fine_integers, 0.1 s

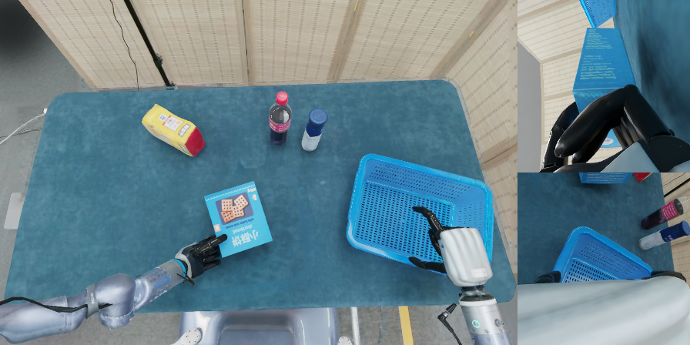R 334 -361 210, 40 60 -69, 85 3 52, 105, tips -19 68 139, -24 159 138, -30 78 91, -45 81 82, -56 79 62. L 350 75 71, 69 -72 6, 22 14 -97, 52, tips 10 88 122, 29 132 141, 27 78 85, 41 83 72, 58 79 64. Camera 235 -29 875, 35 2 -94, 1 -100 -2
33413,-36088,21030,-17712,-22088,-12055,10499,-1934,6803,13865,-2408,15920,13825,-3000,7771,9056,-4541,8084,8203,-5615,7919,6184,35032,7545,7085,-4472,17114,-16362,5153,1034,8824,12227,2857,13224,14127,2743,7763,8524,4146,8266,7207,5752,7881,6387

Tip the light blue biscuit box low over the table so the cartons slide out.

33413,-36088,21030,-17712,-22088,-12056,10500,-1934,6803,13865,-2407,15921,13825,-3000,7771,9056,-4541,8084,8203,-5615,7919,6184,34870,6675,7543,-2510,16678,-16623,99,1038,8816,12240,2857,13224,14127,2743,7763,8524,4146,8266,7207,5752,7881,6387
